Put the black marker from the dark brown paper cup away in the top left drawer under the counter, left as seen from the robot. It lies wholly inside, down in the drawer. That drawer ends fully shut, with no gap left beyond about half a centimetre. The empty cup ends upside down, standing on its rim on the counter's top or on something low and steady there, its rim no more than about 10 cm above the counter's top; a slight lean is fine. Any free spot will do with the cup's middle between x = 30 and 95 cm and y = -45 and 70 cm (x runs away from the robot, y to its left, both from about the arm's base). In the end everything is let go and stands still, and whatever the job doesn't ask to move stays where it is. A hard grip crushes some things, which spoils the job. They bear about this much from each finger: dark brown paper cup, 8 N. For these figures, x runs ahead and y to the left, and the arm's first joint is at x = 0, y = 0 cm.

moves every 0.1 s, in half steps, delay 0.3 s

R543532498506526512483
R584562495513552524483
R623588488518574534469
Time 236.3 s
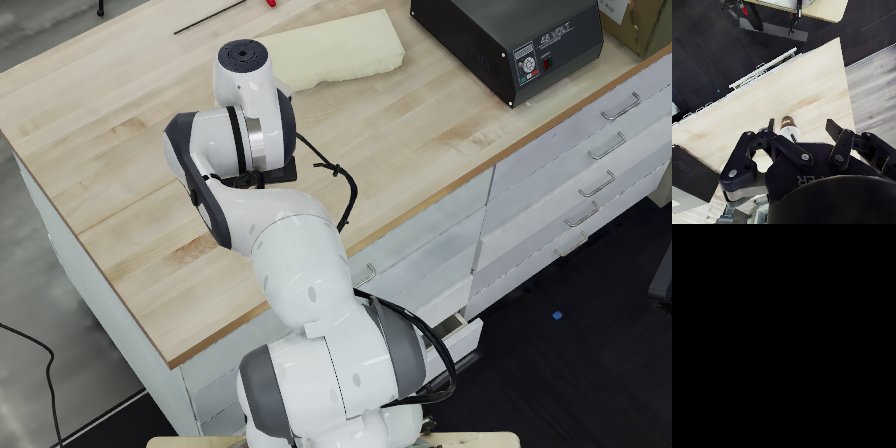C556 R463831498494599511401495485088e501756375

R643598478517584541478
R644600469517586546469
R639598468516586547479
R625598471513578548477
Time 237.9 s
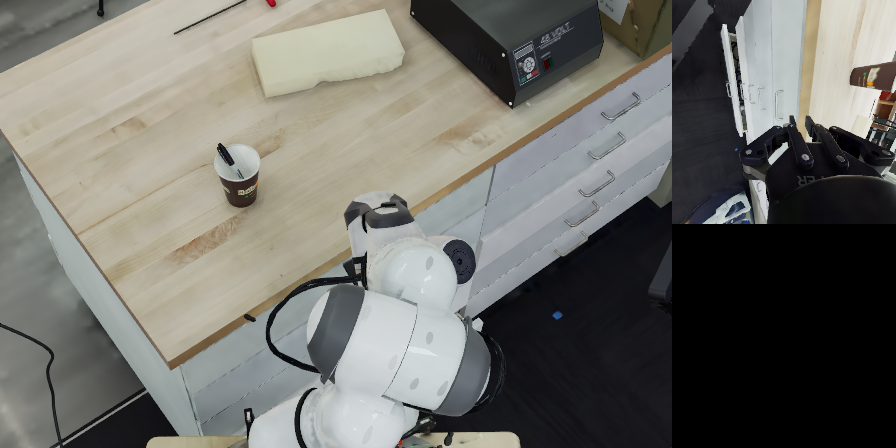C556 R517888492464581545452442566024e520756384

R505502511
R504502508
R502502504
hold
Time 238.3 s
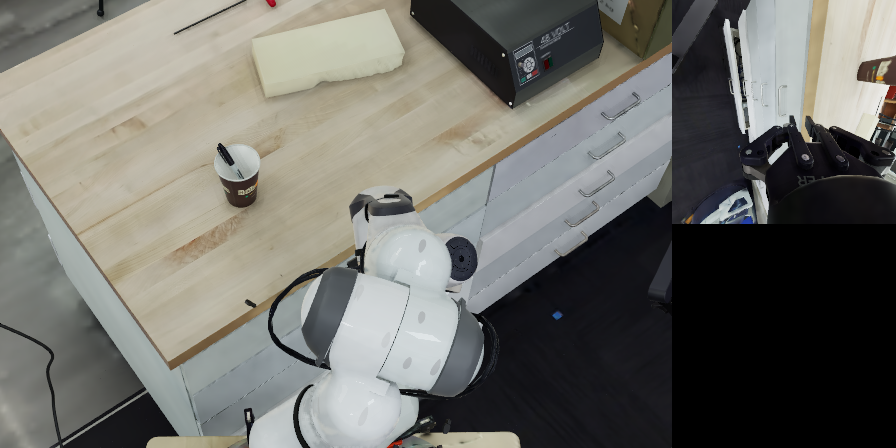C556 R519890494466582545451443566024e518755389

hold
hold
hold
hold
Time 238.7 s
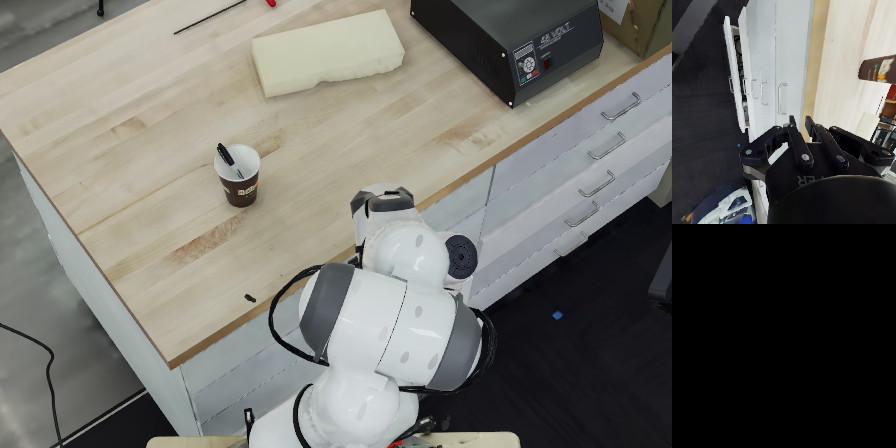C556 R519890494467583545450444566024e518755390

hold
hold
R494540505
R489582512
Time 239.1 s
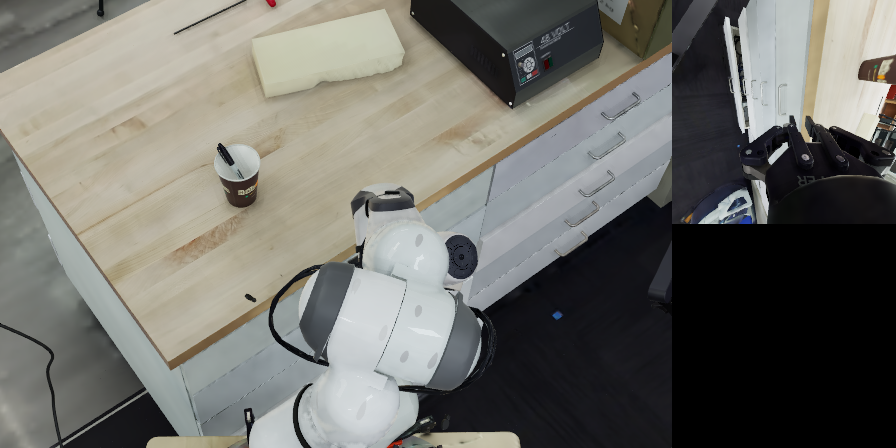C556 R519890494466583545450444566024e517755392

R489622516
R498648523495498494500
R507652529492498487500
R511654527487498484500
R505644521484496484500
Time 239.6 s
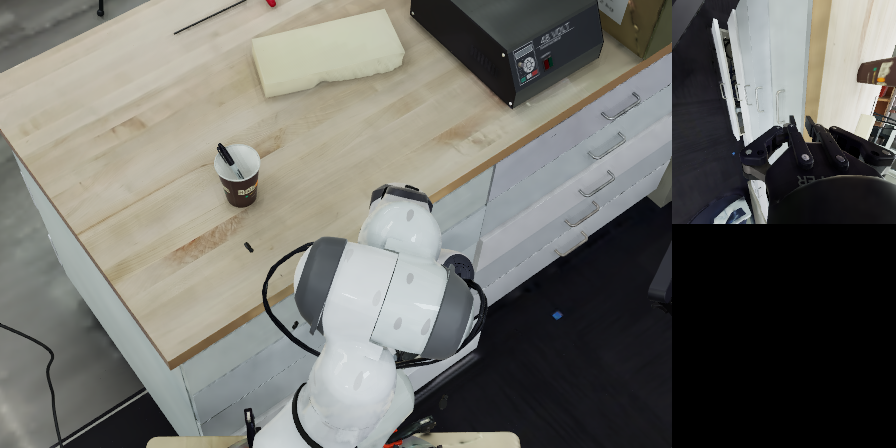C556 R514898496461578549456437564024e513756404

R493626520486496488500
R492600514489498492500
R495578511491500496500
R500552500492502497500
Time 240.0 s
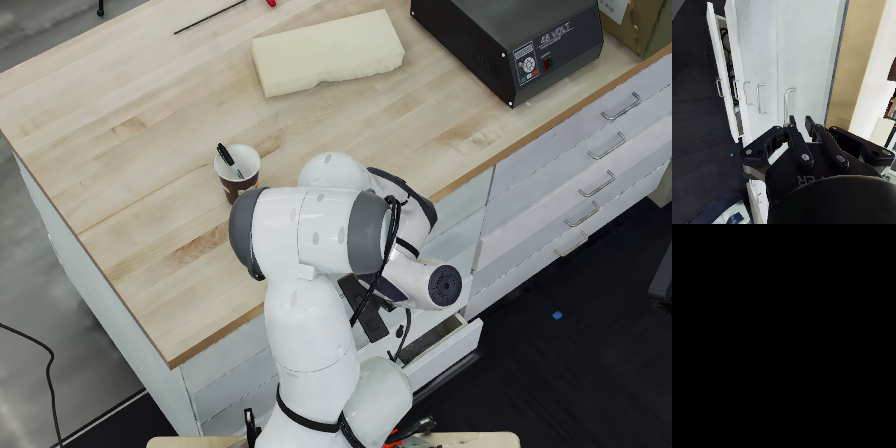C556 R513915502464579549453439563024e493764431

R505532493494502498500
R500500500500500500500
R500500500
hold
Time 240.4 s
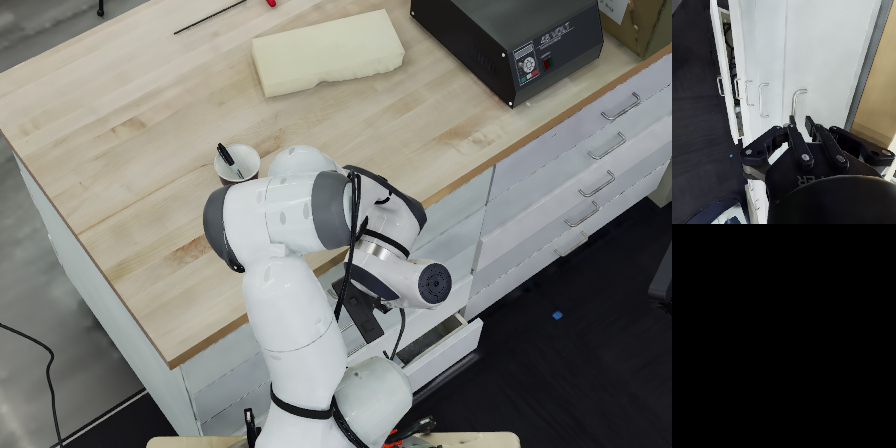C556 R512923505465581548450441563024e484771441

R499502494
R497506491
R498506489
R498506489
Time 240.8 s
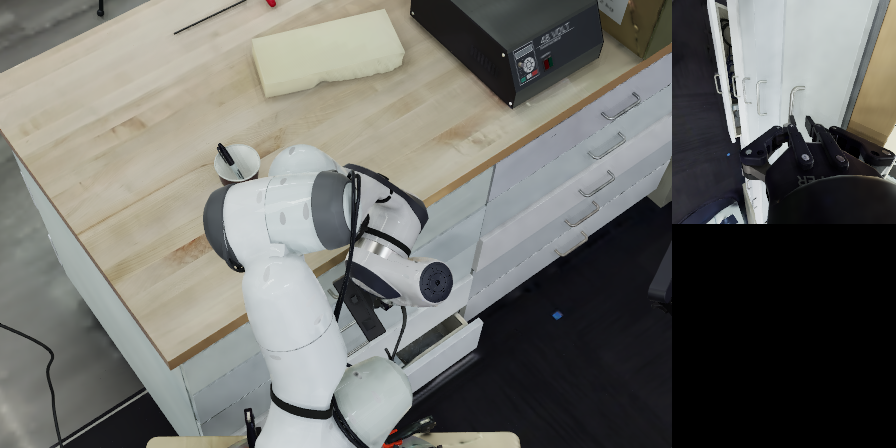C556 R512922507464580549449440562024e484772441

R498506489
R498506489
R503500478
R510492468494502501500
R513496458490506500500
R513500450487508501500
R507496461489508502500
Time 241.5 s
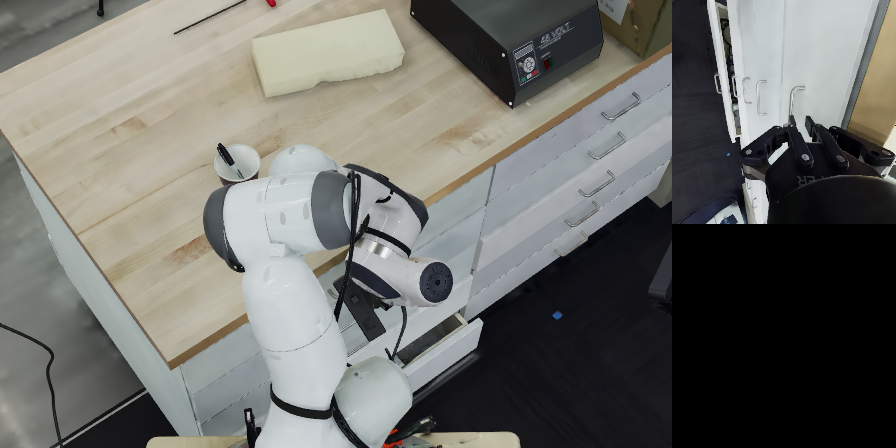C556 R512922506465580548449440562024e484772441

R503492475493504503500
R500486486495502504500
R500484490
R500484493
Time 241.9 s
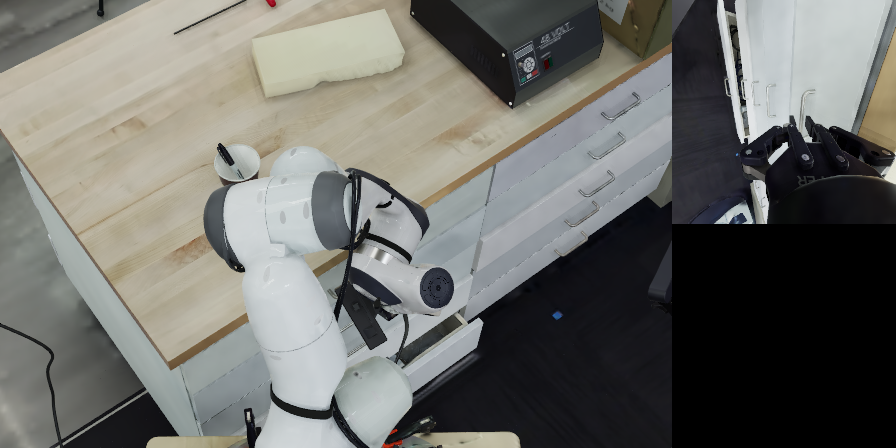C556 R514924501466582546450443566024e484771441

R500484493
R502486494
R501488496
R501492496
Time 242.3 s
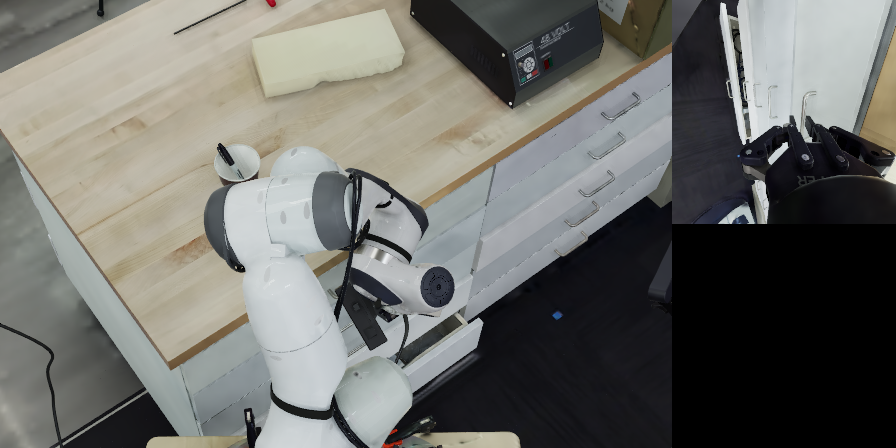C556 R514924500466583544451444567024e484771441

hold
hold
hold
R500504500
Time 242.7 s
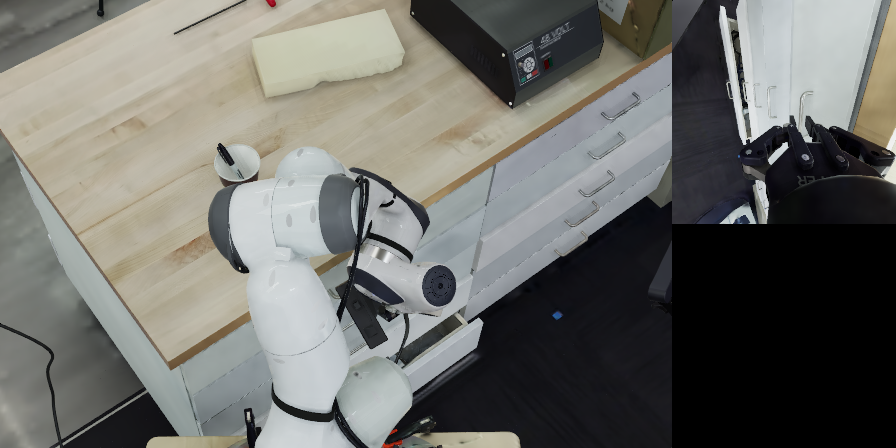C556 R514922500465583544452444567024e486769439

R500504500
R500504500
R500504500
R500504500
R500504500
R500504500
R496516512502498497500
R494526525
R491534530
R493538534
R498534528
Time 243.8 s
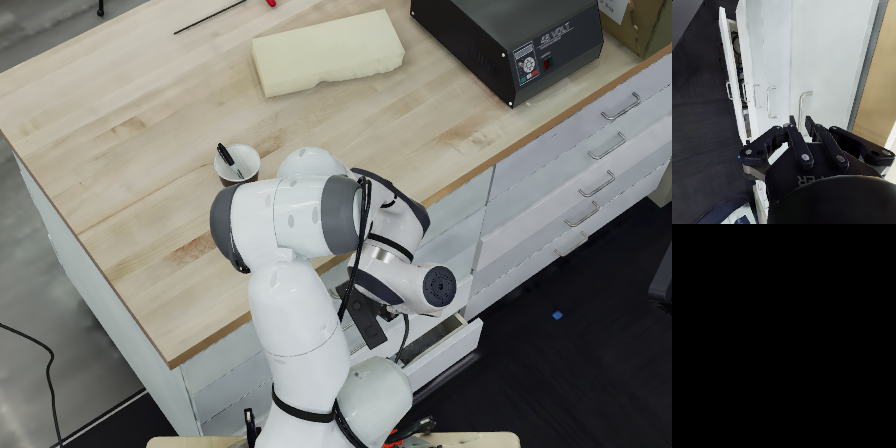C556 R513922499465583544452444567024e486769439

R502526521
R505516518506502499476
R506510516506502499476
R504506515506502499480
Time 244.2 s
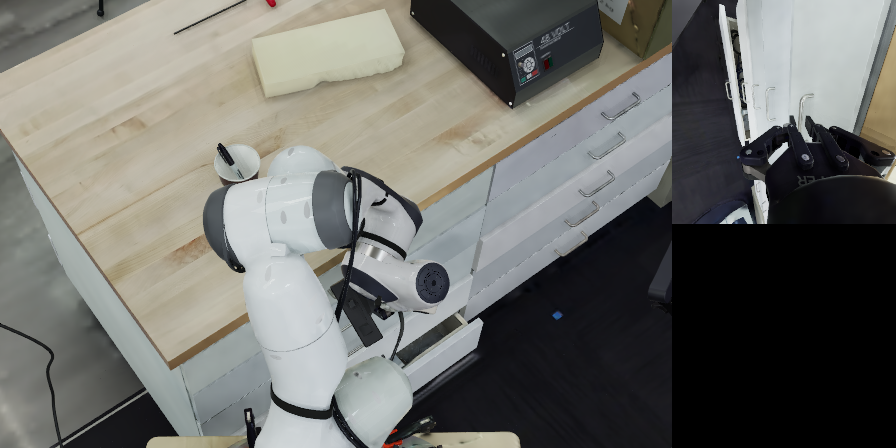C556 R511925502466583543450445567024e483772441

R506510509504500498489
R507510505504500498492
R507510505502500497492
R507510505501500498492
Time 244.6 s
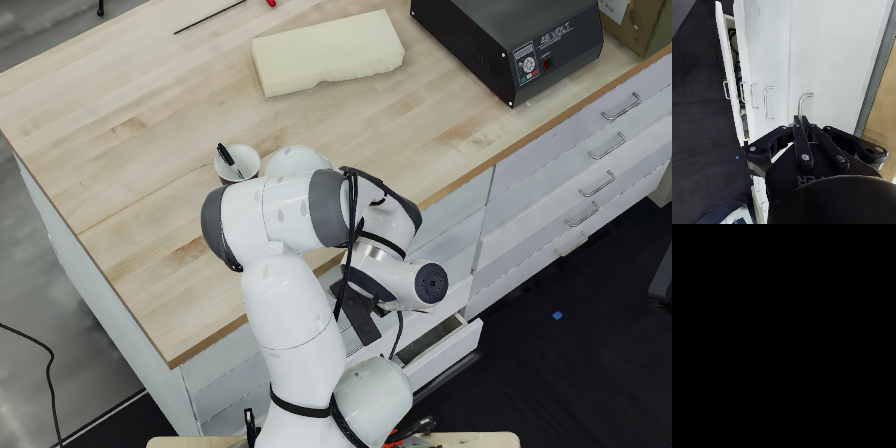C556 R511926503466583544451444567008e483773442

R507510505
R507510505
R507510505
R507510505
R528510478
R550510449
R569510422
R590510395
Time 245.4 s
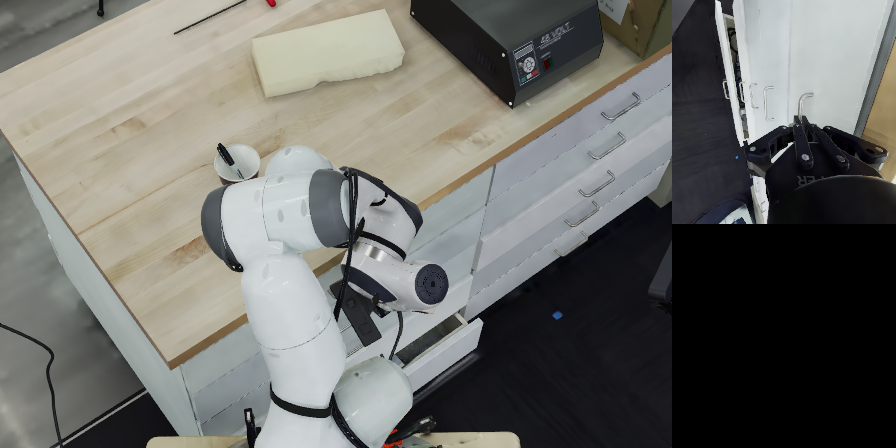C556 R511926503465582545451443567008e483773443

R603510377497500493492
R609510369496502492492
R597510385495502489492
R584510405495502489492
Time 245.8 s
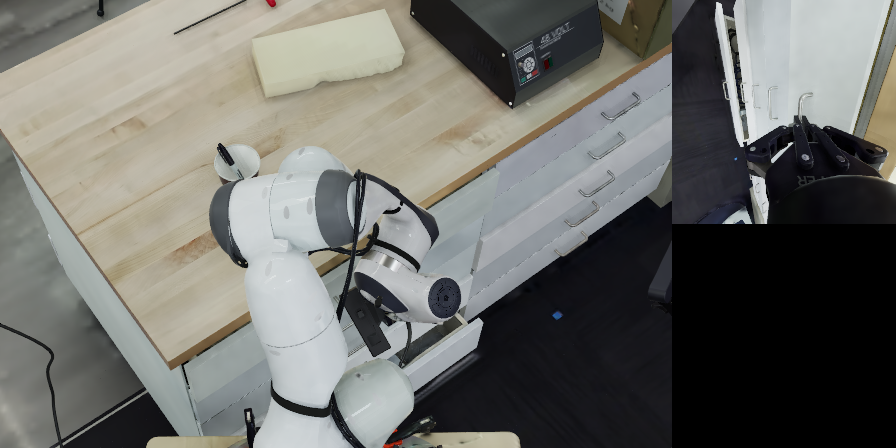C556 R515926497463580547453440565008e486773443

R559510436494502491492
R542510461494500491492
R528510478496500492492
R523510484495500494492
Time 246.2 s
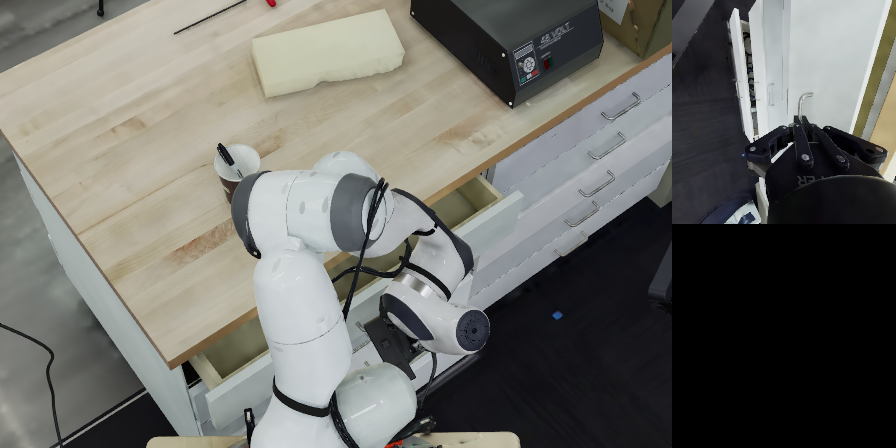C556 R526926483464580547453440565008e492771443

R523510484495500494517
R523510484495500494517
R523510484495500494516
R517506490496498495507
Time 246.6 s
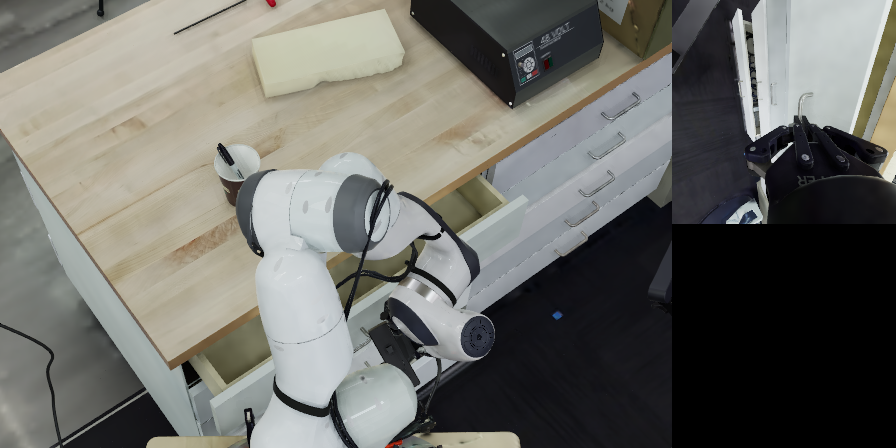C556 R527926482464580547453440565008e494771443

R511502495
R511502495
R509502494
R509502494
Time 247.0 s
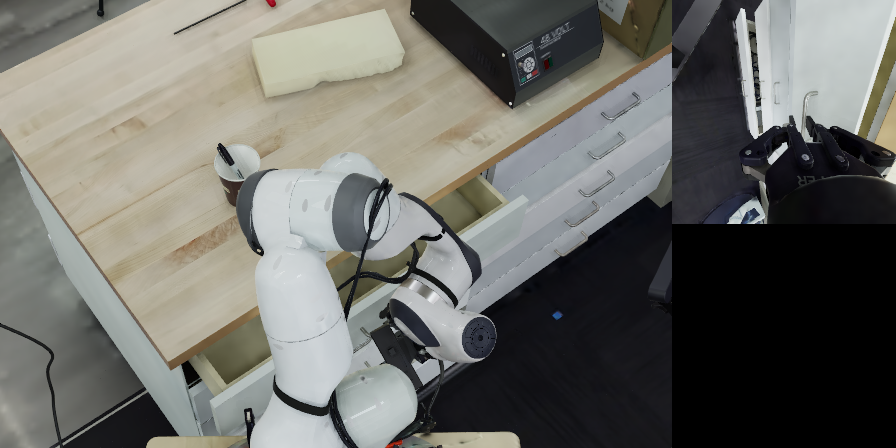C556 R529927480465581546452442566025e494772444

R509502494
R509502494
R508502496
R505502496
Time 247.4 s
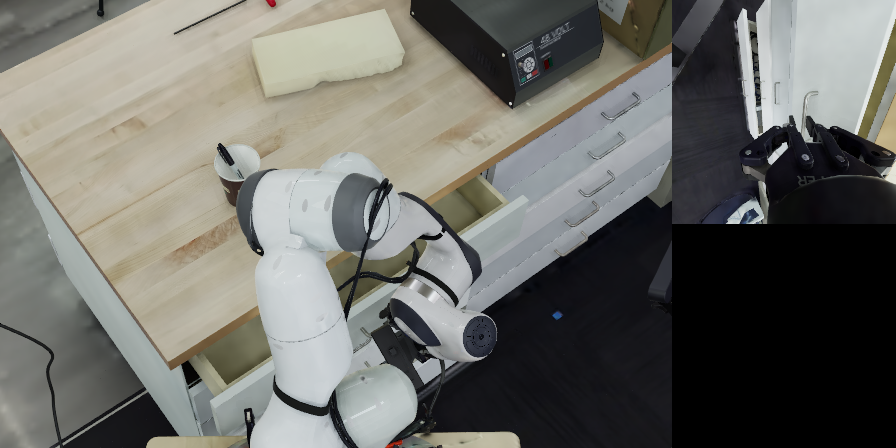C556 R529927480465582546451442566025e494772444

hold
hold
hold
hold
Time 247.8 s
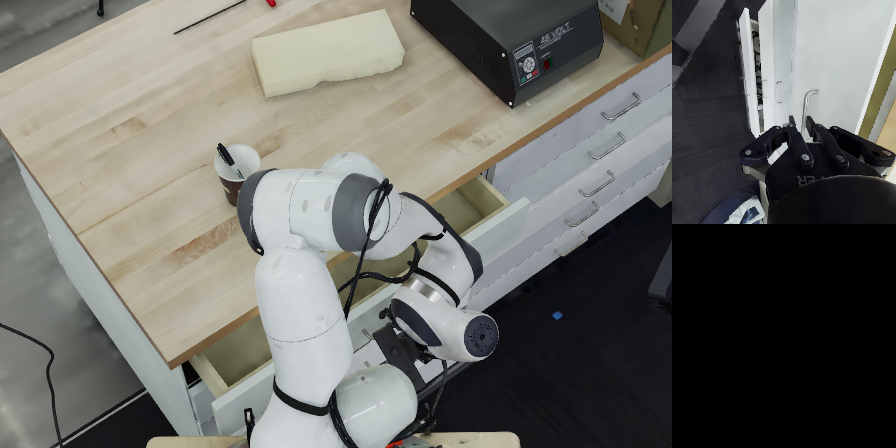C556 R530927480466582545451443566025e494772444

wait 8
R506476487
R516452474498500499500
R514410476486498488500
R501372481479498481500
R453340511477494481500e685388134
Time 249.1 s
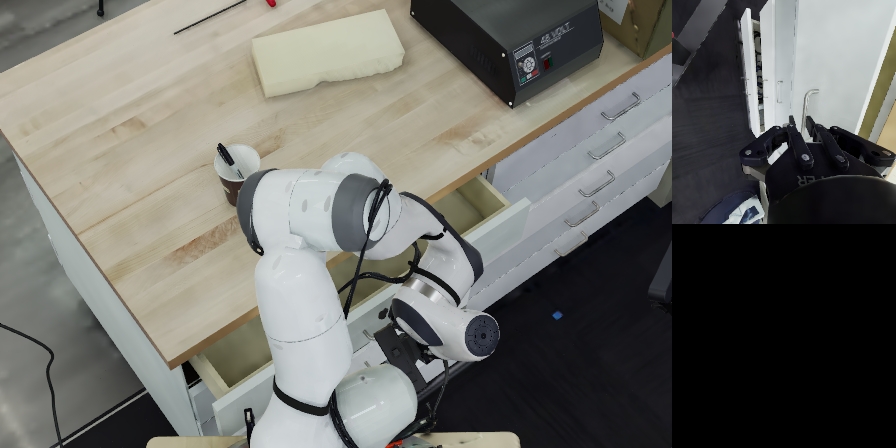C556 R532926479467583544449445566025e494770442

R417320532478490482500e633412127
R396306559488478482500e578444154
R401280582495468472500e517468182
R393262611505454465500e480482218
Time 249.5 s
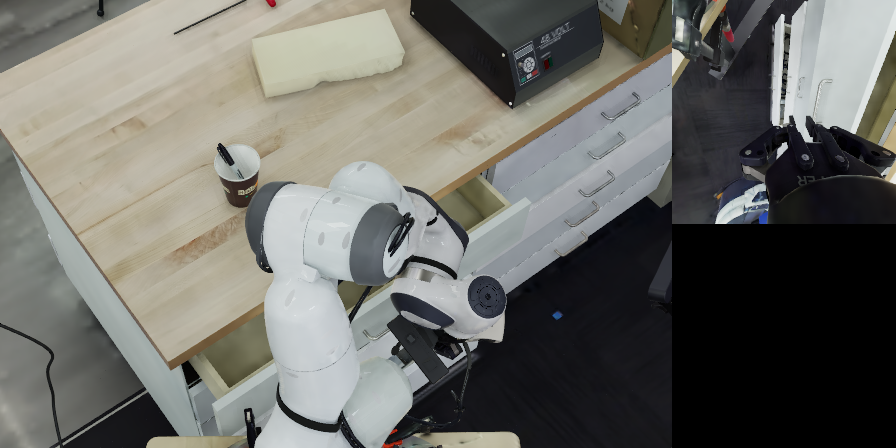C556 R541917471479594526440467573025e500761425

R383256623514442459500e455492257
R366264621519434459500e449500301
R354288608518430467500e455504354
R353326588516432477500
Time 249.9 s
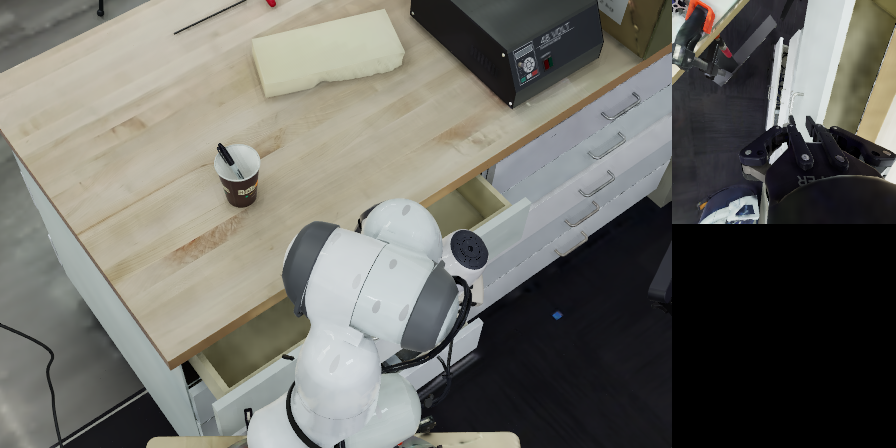C556 R529904479475595517431470565025e511755401

R366370570509436487500
R370402568505436489500
R366418573504432491500
R361430581502430490500
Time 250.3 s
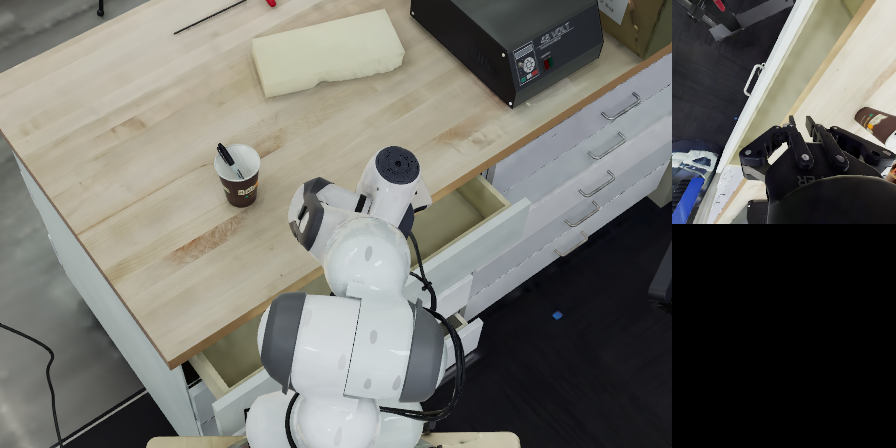C556 R509873500486596523408478533025e506754383

R359440587502428487500
R354452593502426487507
R349460597503426485507
R347468600505426486508
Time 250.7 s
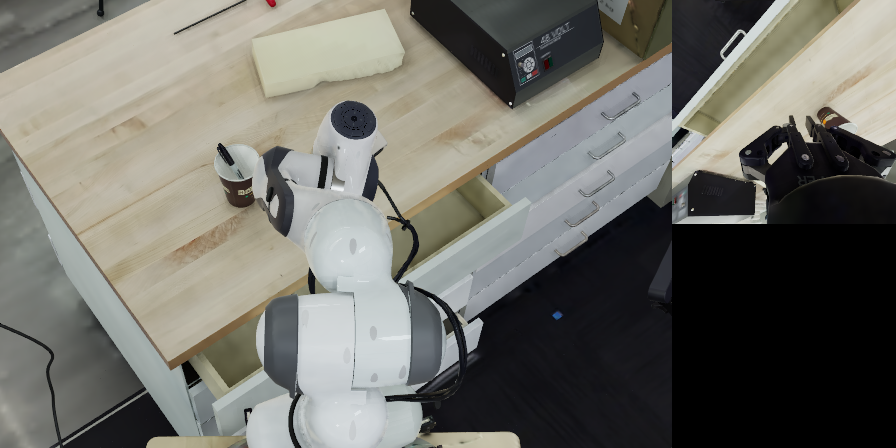C556 R491860513484595527401483501025e506754387

R344472601505426486500
R343472603505426486506
R340470603504426488500
R380476570500446493500
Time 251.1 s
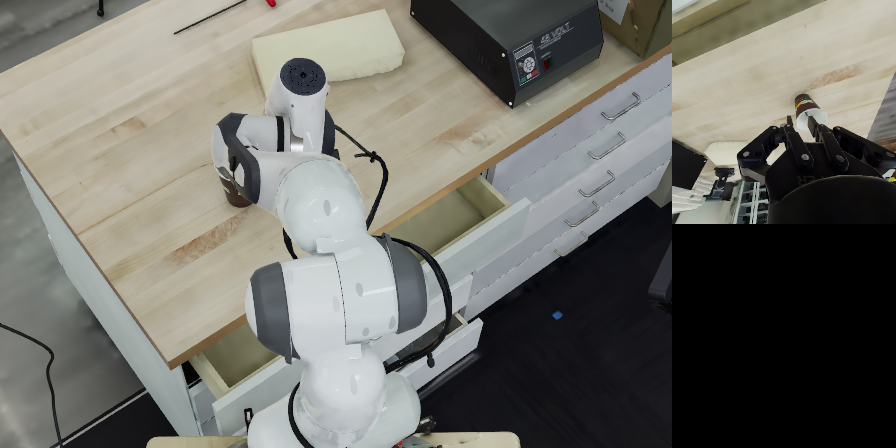C556 R471853529483595528406494465034e501754401

R420482537495468497500
R457488506492482501500
R472486488491490503500
R476482478492492504500
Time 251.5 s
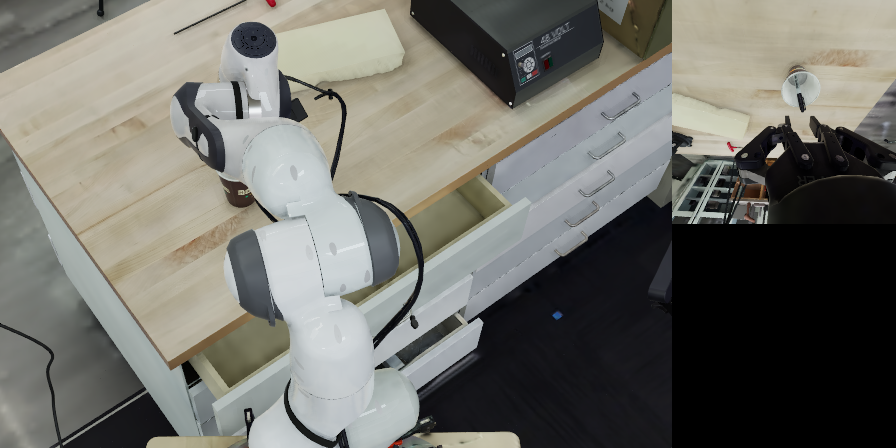C556 R453851545482594528421504439039e494757416

R477480477492494504500
R480484476492494504500
R484490477493496503500
R491494481
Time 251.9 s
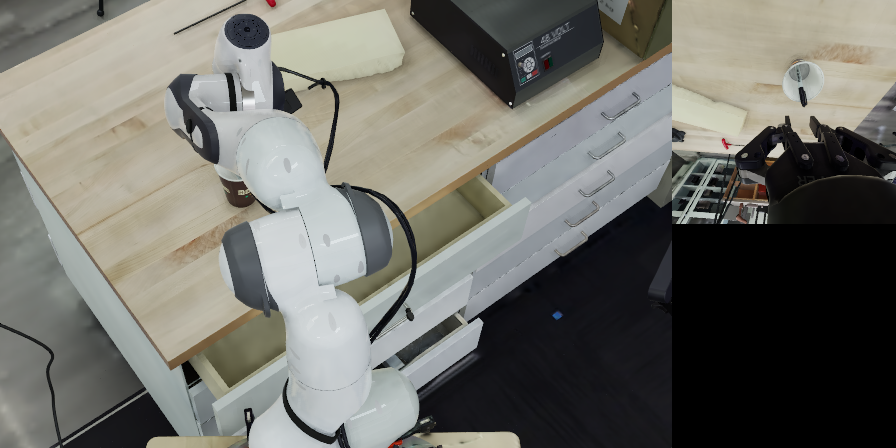C556 R451850547482595527424504435039e492758419

R496498488
R500500493
R502502494
R502502497
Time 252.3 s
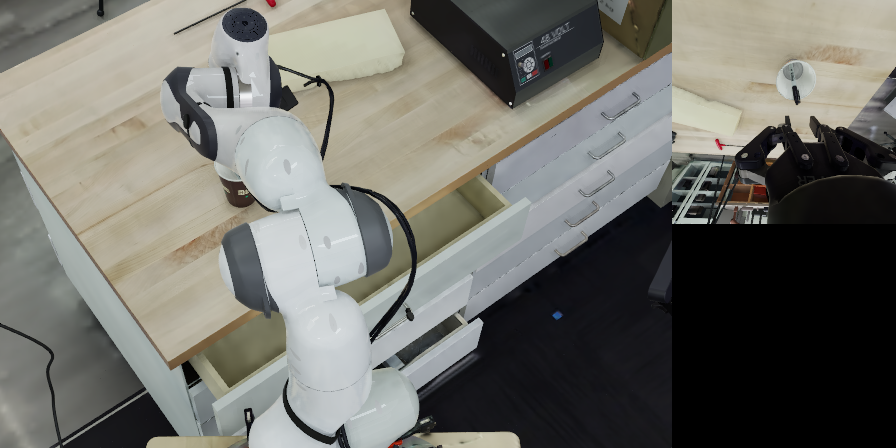C556 R448849545480595524425501434039e492758419

R502504497
R502502497
R502502497
hold
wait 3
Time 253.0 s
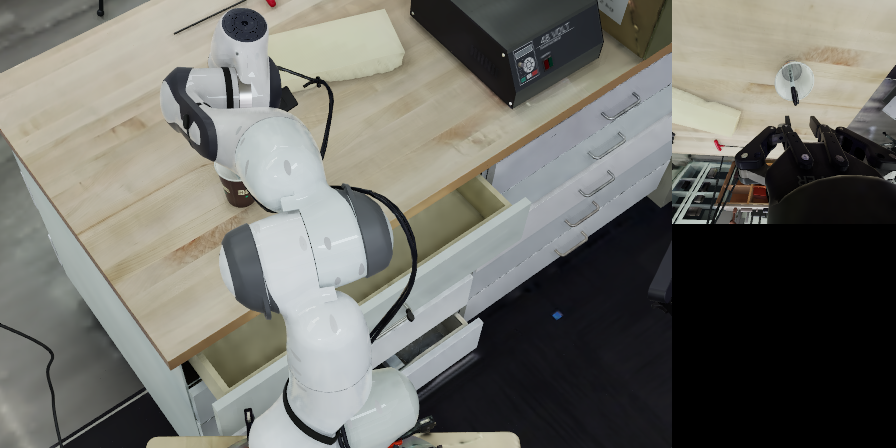C556 R448849545480595523425500434039e493758418

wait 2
R506538499500480500491
R509576494500460500491
R506596502500460500493
R504602515503470500500
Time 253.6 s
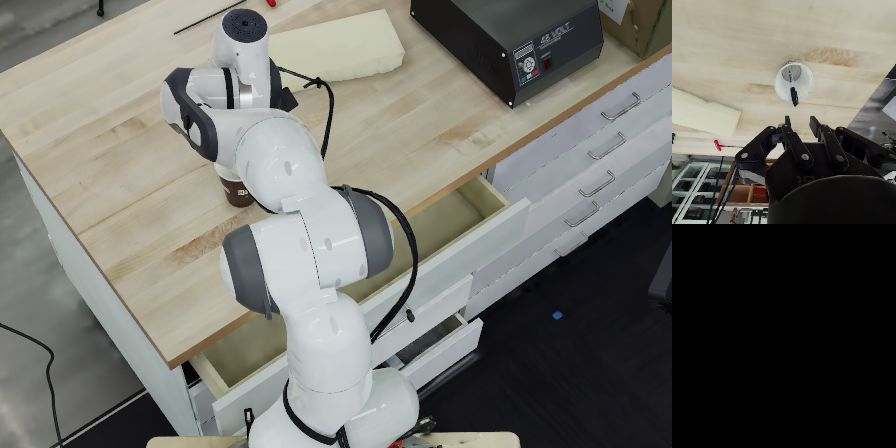C556 R448849544480595523426500433038e493758418

R496586524504484498500
R489570526503492500500
R488542524
R492522521
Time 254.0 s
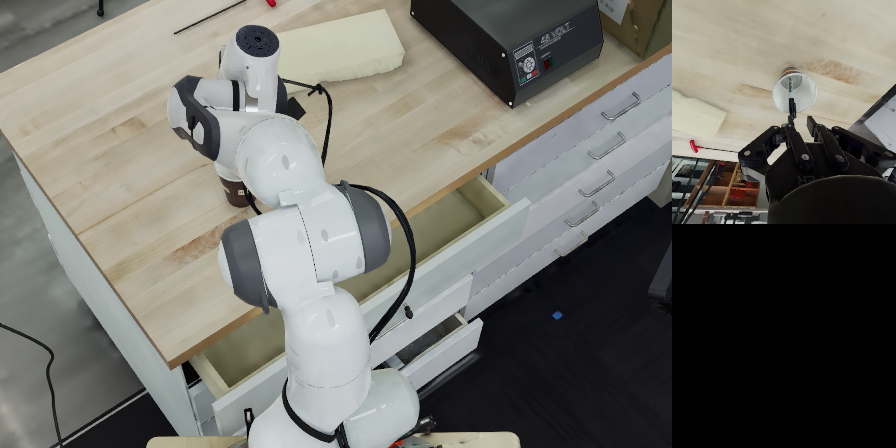C556 R449860542476595518438499421029e492759421

R496510519
R496504519
R496504519
R496504519
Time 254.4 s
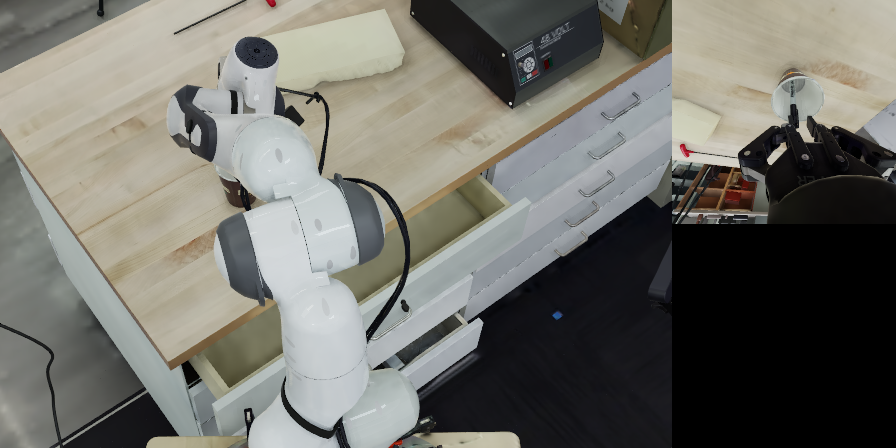C556 R448867542476595518440500420029e490761425

R497506518
R497506515
R498506510
R498504506
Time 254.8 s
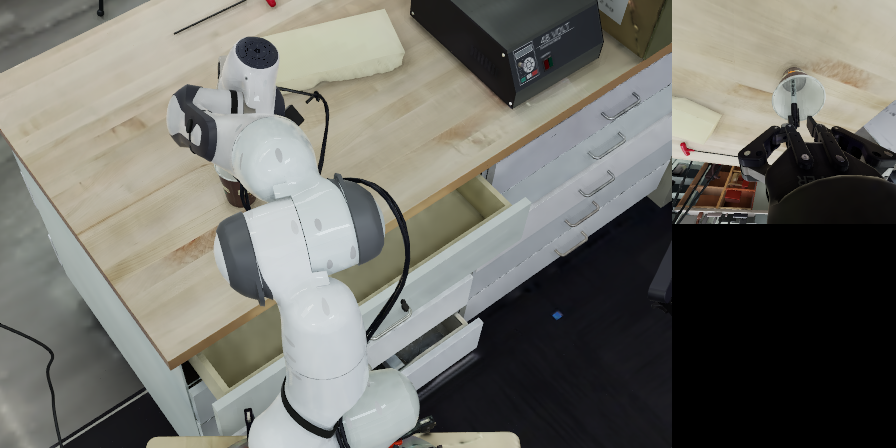C556 R448867543475595519440500420029e490761425

R499500504
hold
hold
R501498496
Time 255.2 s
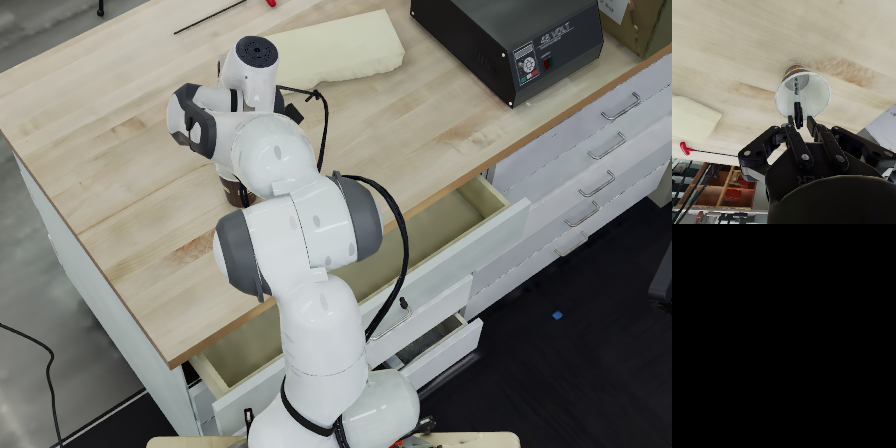C556 R448868545475595519440500420029e490762427

R501500496
R501500496
R501500496
R501500496
R501500496
R501500496
R501500496500500500471
R501500496500500500471
R501500496500500500475
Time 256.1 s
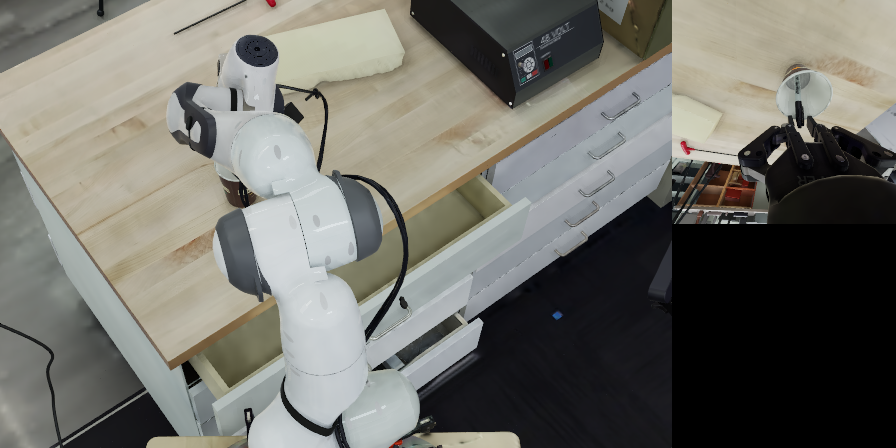C556 R448867545475595519440501420029e490762427

R501500496500500500484
R501500496500500500486
R501500496500500500486
R501500496500500500486
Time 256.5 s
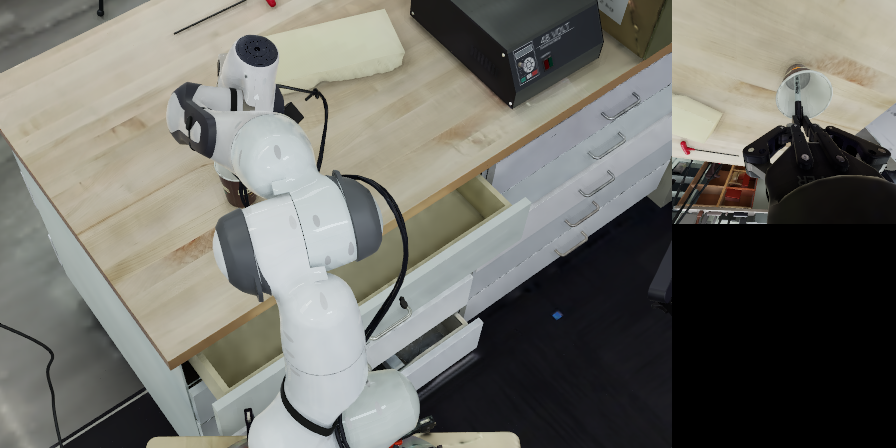C556 R448867545475595519440501420014e490762427

R501500496
R501500496
R501500496
R501500496
R498462499
R495426504
R487374508
R482334515
R491324516495510497490
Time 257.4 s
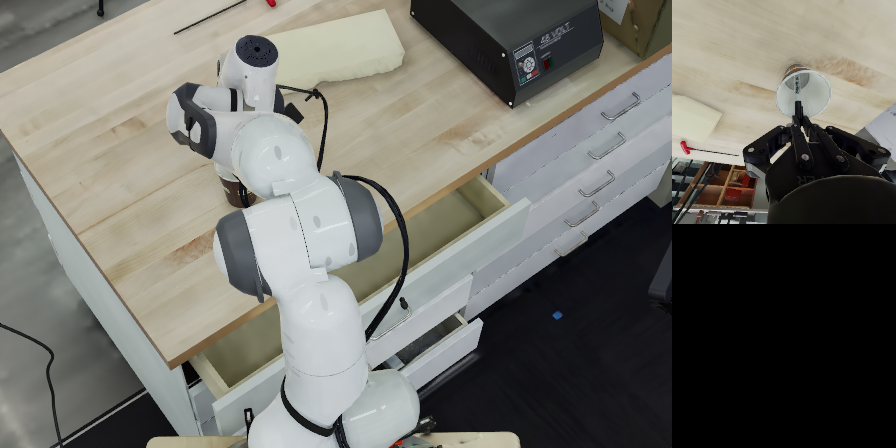C556 R448866545475595519440501420014e490761426

R502332514492518497490
R547390499481552499490
R590442487471584499490
R626488473463610501490
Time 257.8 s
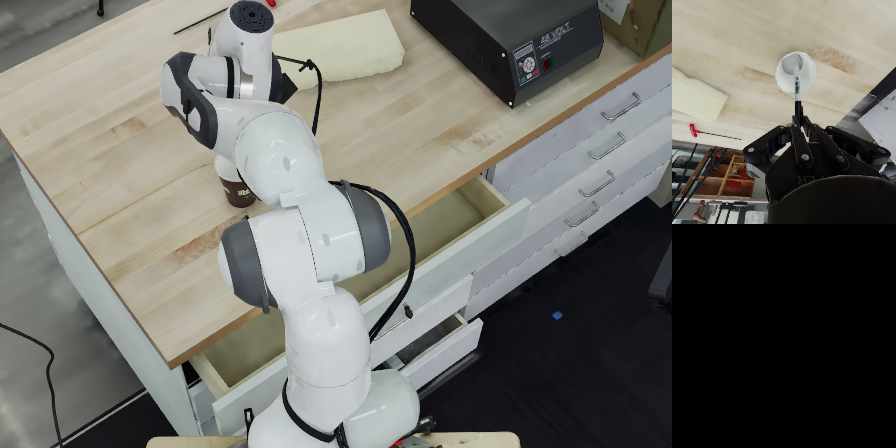C556 R444844545472594519441499419014e492759420

R643508463460624501490
R648516452462632503490
R648514445463634501490
R647510439464636499490
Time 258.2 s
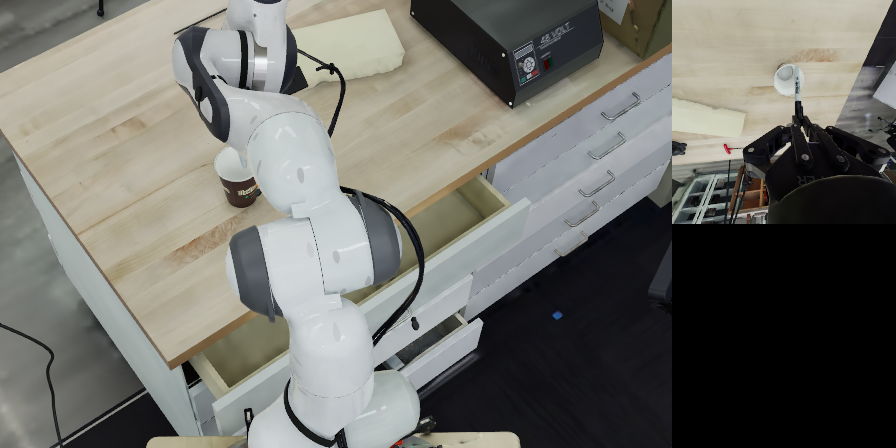C556 R455834543476596517415488449014e495757415

R646508438467638499490
R646510438468638497490
R646514438471638497490
R648522438473638493490
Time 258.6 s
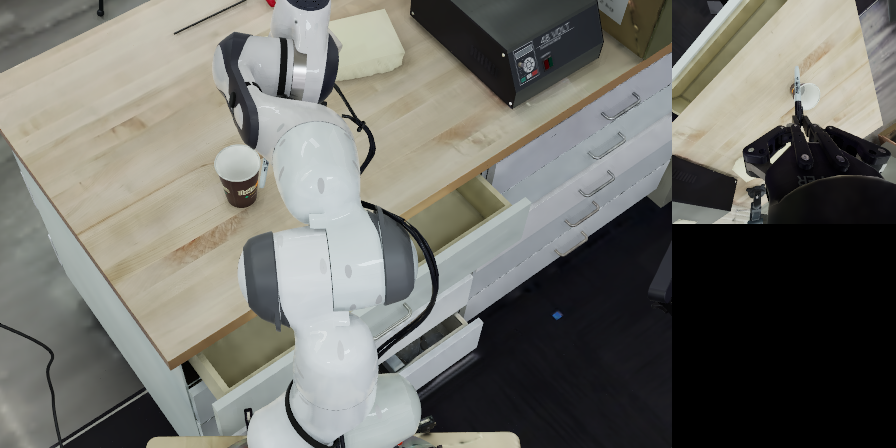C556 R476837536482598512403481515014e500755410

R651528437474636492490
R654540437475634490490
R657548436478634490490
R660558436479632488490
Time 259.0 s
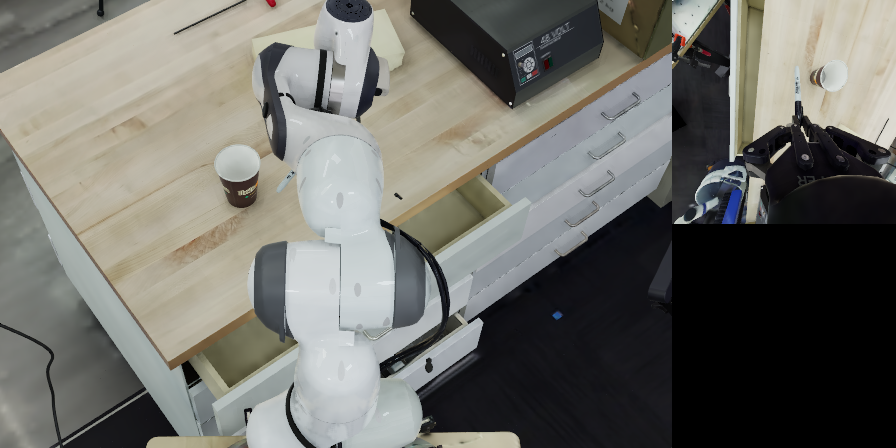C556 R497840528488599507436487575014e503754404

R661564437482630487490
R662566440486630485490
R662568442487630484490
R663572445491630481490
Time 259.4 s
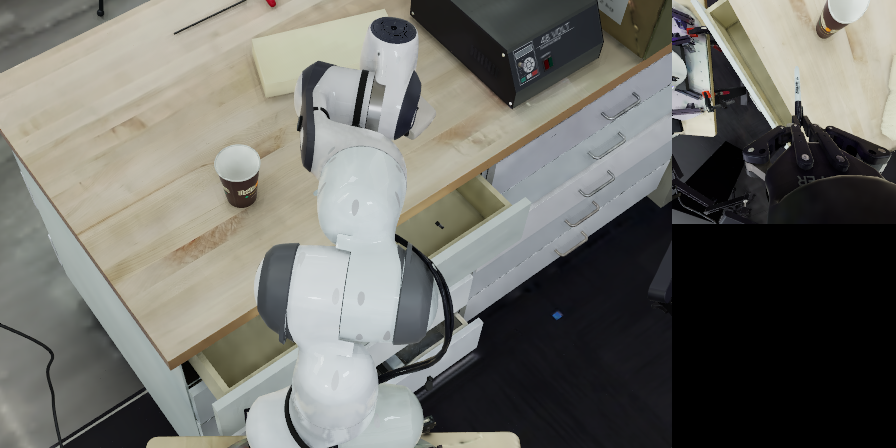C556 R520849518493600501496499600014e505754401

R665574449492628480490
R618554470493592483490
R574532488495554487490
R537512506497528491490
